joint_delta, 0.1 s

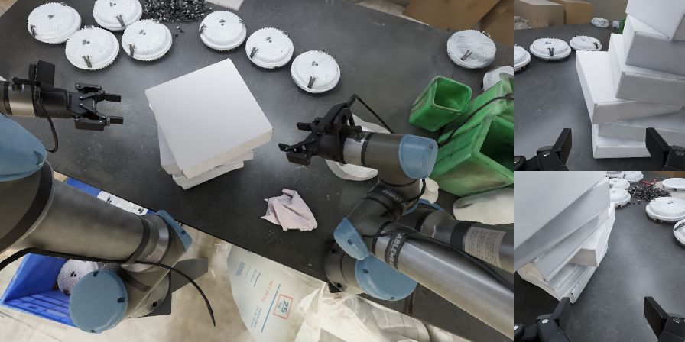R joints -52 -68 -158 8 101 -2, 354 -136 197, 51 62 -60, 73 -68 -8, 83. L joints -45 -100 -111 -104 45 134, 472 320 186, 14 -87 -47, -95 -25 17, 81. Camera 72 2 765, 31 -7 -95, -9 -100 4

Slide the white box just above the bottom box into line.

R520320470735534468499 L467402553457515610501
